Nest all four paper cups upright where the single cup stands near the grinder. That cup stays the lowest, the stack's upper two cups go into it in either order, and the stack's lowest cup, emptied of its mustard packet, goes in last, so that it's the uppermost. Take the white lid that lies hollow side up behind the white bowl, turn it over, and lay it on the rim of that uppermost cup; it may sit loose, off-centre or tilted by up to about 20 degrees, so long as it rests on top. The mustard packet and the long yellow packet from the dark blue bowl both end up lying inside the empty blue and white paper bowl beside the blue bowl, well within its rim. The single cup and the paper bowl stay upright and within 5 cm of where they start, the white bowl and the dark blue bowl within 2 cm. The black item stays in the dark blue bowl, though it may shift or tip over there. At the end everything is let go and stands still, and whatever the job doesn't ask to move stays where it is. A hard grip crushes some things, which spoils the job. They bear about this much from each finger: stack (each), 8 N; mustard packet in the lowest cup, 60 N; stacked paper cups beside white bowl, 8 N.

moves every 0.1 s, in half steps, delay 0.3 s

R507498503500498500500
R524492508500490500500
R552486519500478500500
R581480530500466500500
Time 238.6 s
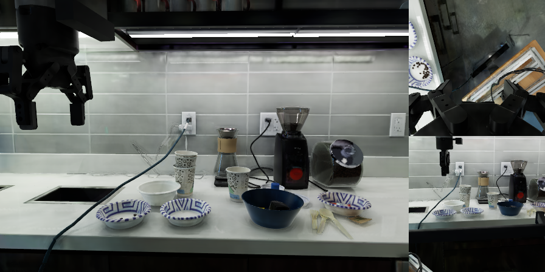C506 R443510340500600501482501402085

R608480543500456500500
R630484555500448500500
R652494571498440500500
R664508585498432500500
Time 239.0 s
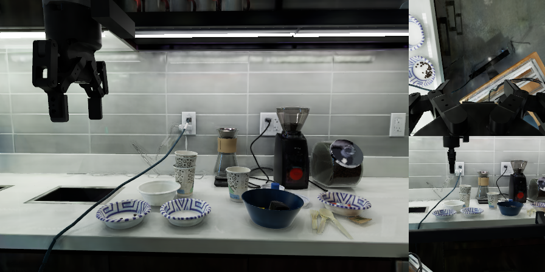C506 R453507343501600501496501400085

R675528600498428500500
R679548611500424502500
R678568624500424502500
R671590633500422502500
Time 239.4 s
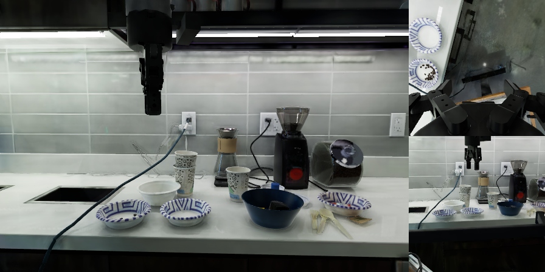C506 R481506356501600500534500406085

R658612639498422500500
R642626638498424500500
R623636636498428500500
R603640627500434500500
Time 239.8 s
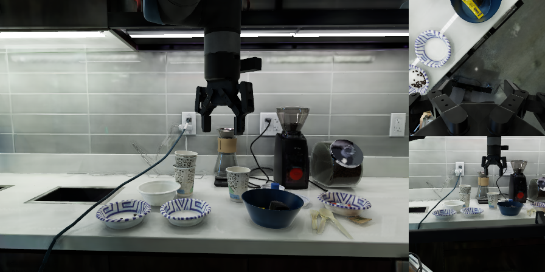C506 R513518378500600501573500432085

R581638617500442500500
R559628601500450502500
R542610584498458502500
R528586562498468502500
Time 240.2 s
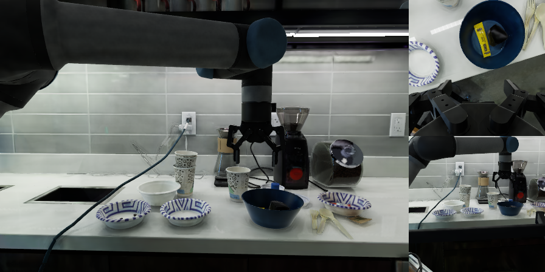C506 R535541401501600500595499470085

R516558540498480500500
R505528517500492500500
R499512506
R496506503
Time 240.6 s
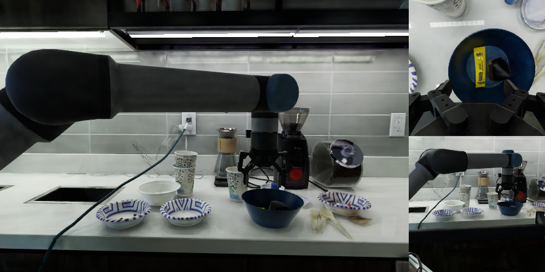C506 R543559415500600500600500494085

R498504502
R496504501
R498504500
R498504500
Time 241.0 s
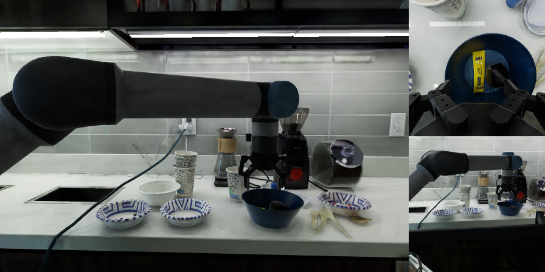C506 R543561417500600500600500496085

hold
hold
hold
R498504500500498500491
R498508500500498500491
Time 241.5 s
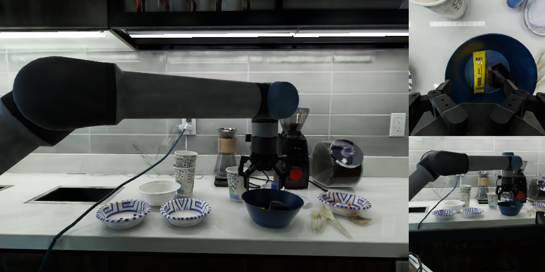C506 R543561417500600500600500496085

R498514500500498500477
R500516500500500500485
R498518500500500500470
R498520500500500500483
R498520500500500500470
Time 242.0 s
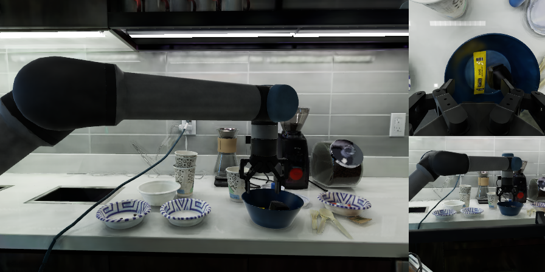C506 R543563417500600500600500497069

R500518500500498500484
R500514502500498500479
R500514502500498500491
R500520500500500500493
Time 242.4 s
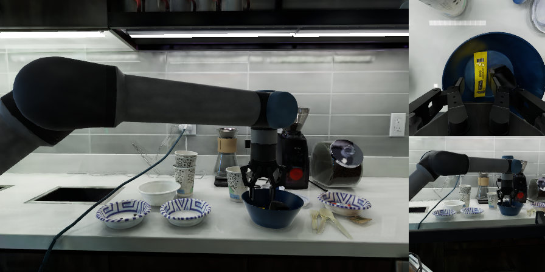C506 R543567417500600500600500497039

R500530500
R500538500
R502538500
R502530498
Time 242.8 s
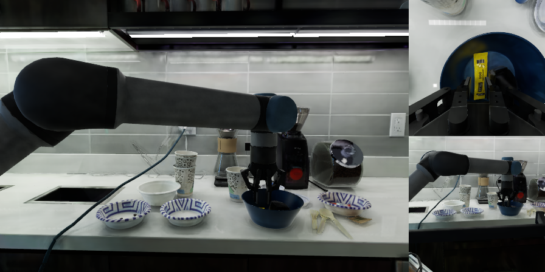C506 R543568417500600500600500498024

R506524499500500500514
R512522498500500500514
R512524498500500500514
R507522497
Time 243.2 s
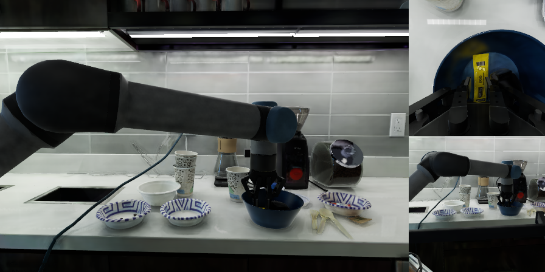C506 R543574417500600500600500498024

R504520497
R503518495
R503514495
R503508495
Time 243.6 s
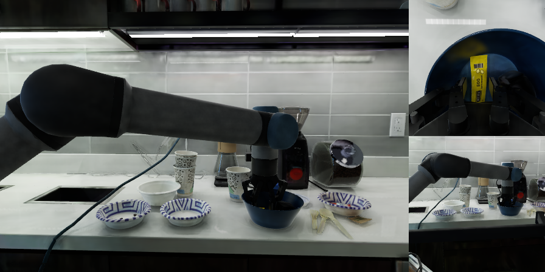C506 R544577418500600500600500498038

R503506495500502502462
R503506495500502502462
R503506495500500500462
R503504495500500500477
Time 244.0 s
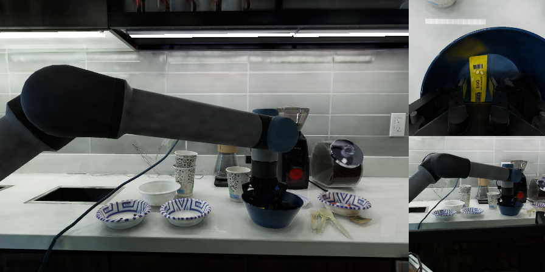C506 R544579418500600500600500498038

R504502497500500500482
R502498498500502500482
R502500498500500500482
hold
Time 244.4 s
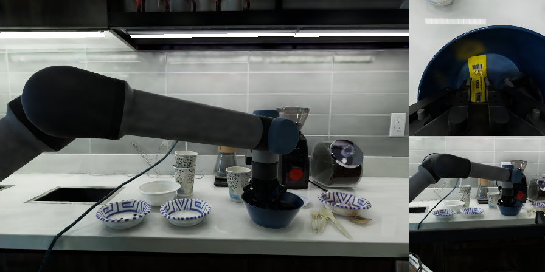C506 R544580417500600500600500498018

hold
hold
hold
R500474500
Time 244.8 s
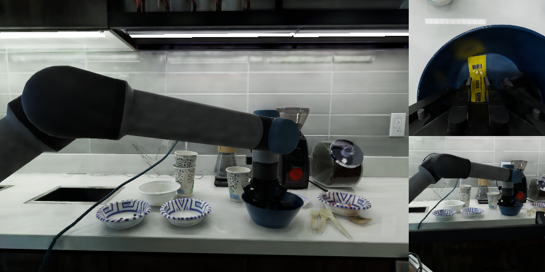C506 R544580417500600500600500498018

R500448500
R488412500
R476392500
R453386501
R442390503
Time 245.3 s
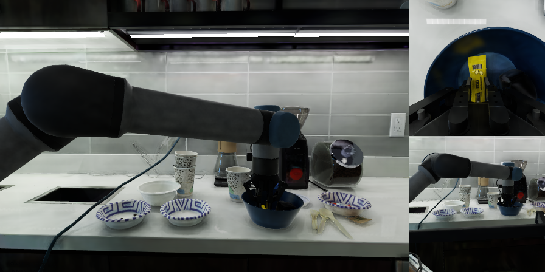C506 R544575417499600500600501498018

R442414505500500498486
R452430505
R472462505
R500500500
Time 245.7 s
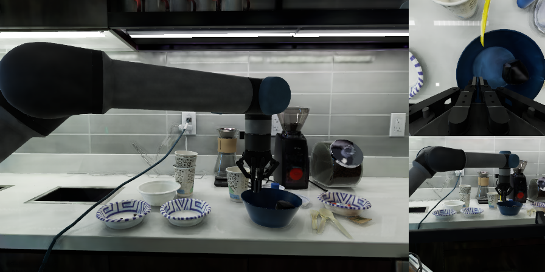C506 R537557416499600500600501497003

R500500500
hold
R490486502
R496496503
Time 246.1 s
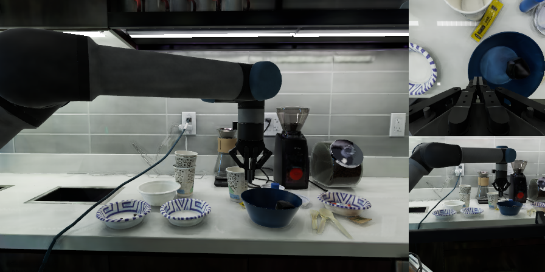C506 R533553416500600500600500497001

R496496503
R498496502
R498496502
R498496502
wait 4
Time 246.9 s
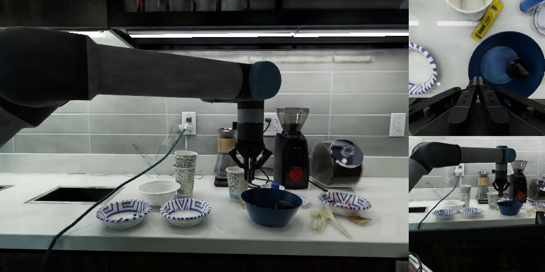C506 R533552416500600500600500497001

R494504509500496492499
R487508519503492483499
R489508516501494486499
R489506516503494485499
R487508519503492483499
R480514524504488477499
R487508517501492484499
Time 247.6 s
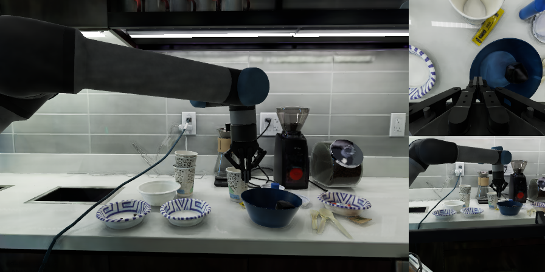C506 R531553419508600501600492501001

R489510516501492484499
R487510519503492481499
R482514524504490477499
R487508517503494483499
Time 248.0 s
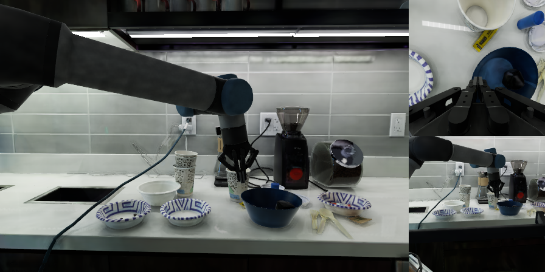C506 R528554422519598503598481506001

R487508517503492483499
R485510519503490481499
R480514524504488477499
R487510517501492486499
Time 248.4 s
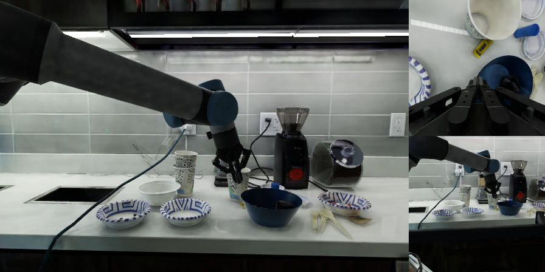C506 R526556426531595507594469510001

R486510515501492484499
R485510517503492481499
R480514524504490477499
R487508519503492485499
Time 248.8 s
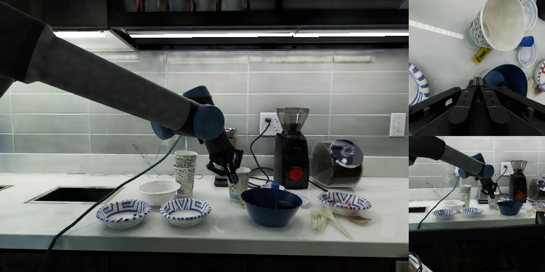C506 R524557429540591510590458515001

R495514515501492486499
R503522514501492486499
R504532520503492481499
R503526514502494487499
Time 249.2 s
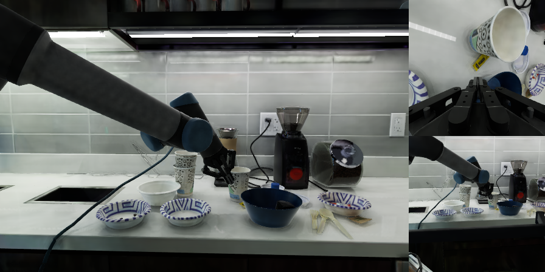C506 R521558433551585515583447519001

R506528509500496492499
R511530504499498496499
R515536505499498496499
R515534503499498496499
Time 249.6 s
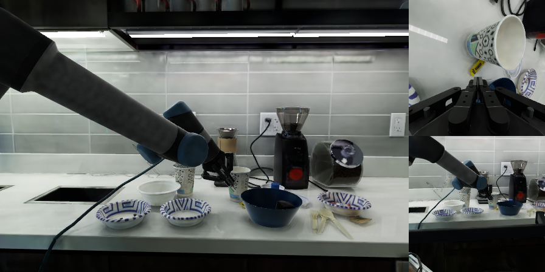C506 R522561436558579519576439521001

R511524502
R510522500500498498499
R512522500
R514526499500498498499
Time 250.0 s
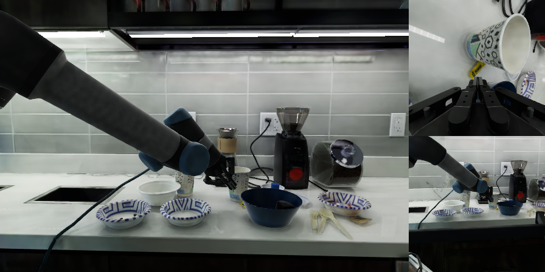C506 R524565437560577520574437522001

R514524499
R514522499499500496499
R512522500
R512522498
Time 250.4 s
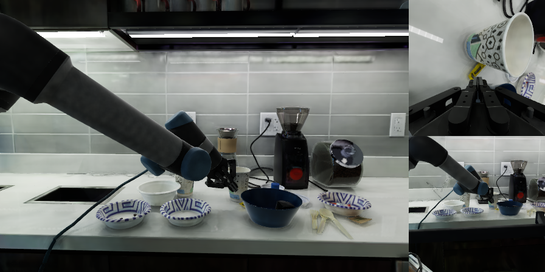C506 R525567438561576521573435523001

R508518499
R508516499500500500499
R510514498
R510516498500498498499
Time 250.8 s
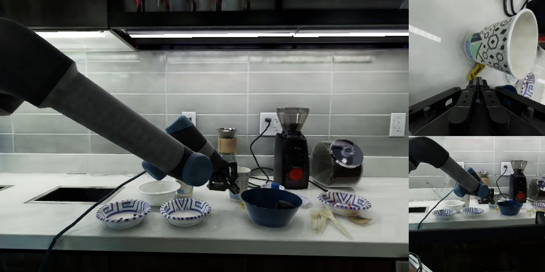C506 R527569438563575521572434523001

R510518498
R510518498
R509518496
R507514497
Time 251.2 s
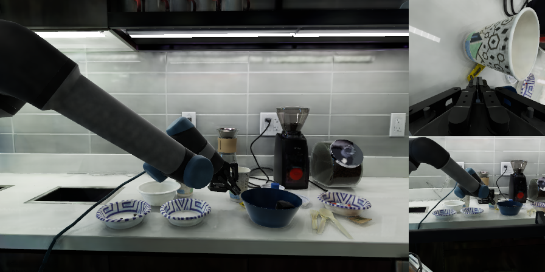C506 R527569438563575521571434523001

R507514497
R508514499500500500499
R510516498
R510514498
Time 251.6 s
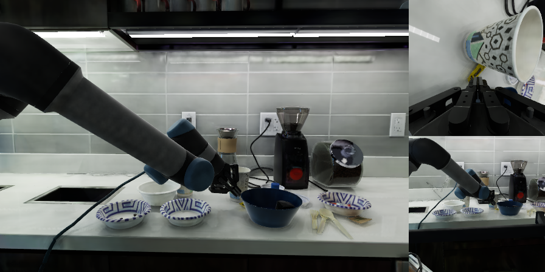C506 R528570438563574521570433524001

R509514496500500498499
R508514499
R507514497
R507516497
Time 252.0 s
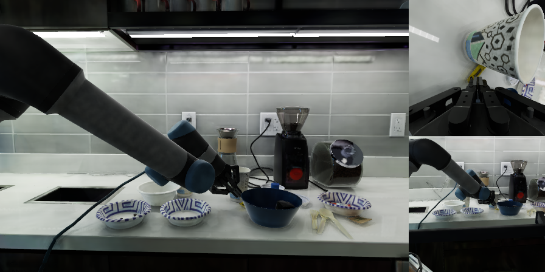C506 R529571439564574522570433524001

R507514497
R506514497
R506510497
R506510497
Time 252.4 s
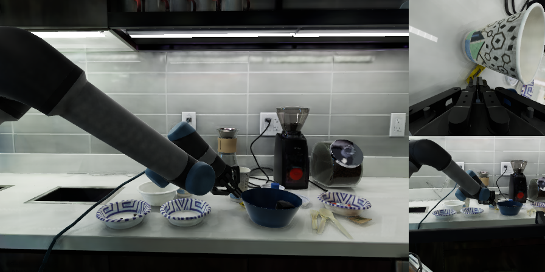C506 R529572439564573522569432524001

R504510497
R504512497
R504508497
R502504498
hold
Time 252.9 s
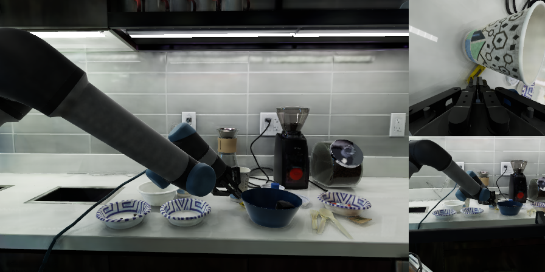C506 R530573439564573522569432524001

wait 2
R502502500
R504502501
R506502501
R506502501
R504502501
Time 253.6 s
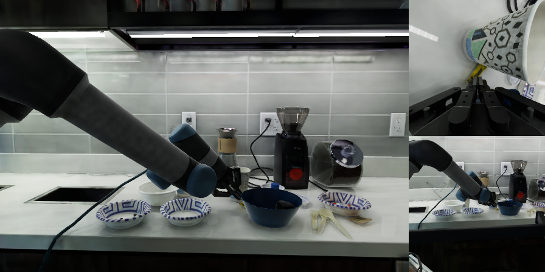C506 R530574438564574522570432524001

R504504501
R507502503
R506504501
R507502503
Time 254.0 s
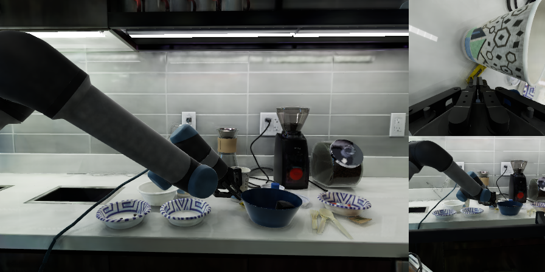C506 R531574438564573522570432524001

R504504501
R504504501
R504506501
R504506501
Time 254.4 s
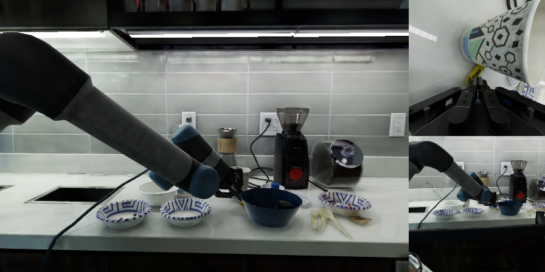C506 R532574439564573522569432524001

R504504501
R502504502
R502504502
R500506500
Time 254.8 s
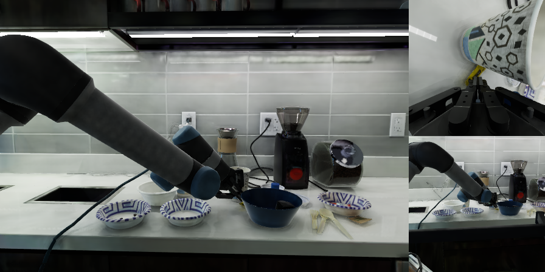C506 R533575439564574522570432524001

hold
R500504500
R500506500
R500508500
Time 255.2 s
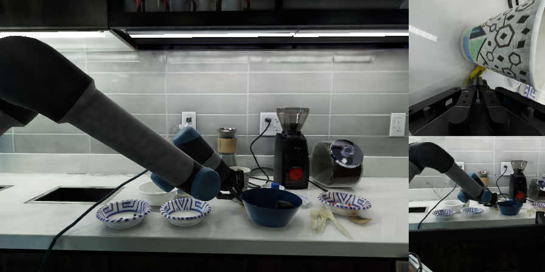C506 R533576439564574522570432524001

R500508500
R500508500
R500508500
R500508500
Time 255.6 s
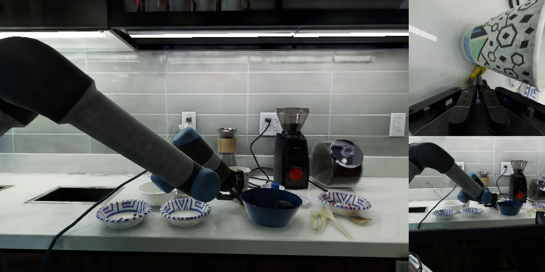C506 R533576439564573522569432524001

R500508500
R500506500
R500506500
R500508500
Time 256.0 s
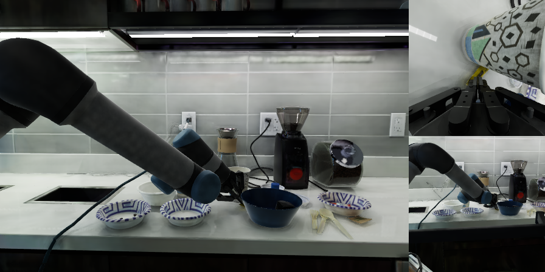C506 R533577439564573522569432524001

R500508500
R500508500
R500508498
R500508498
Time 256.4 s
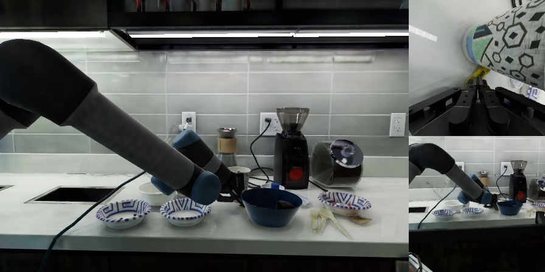C506 R533578439564573522569432524001

R498508498
R498508500
R498508500
R498508500
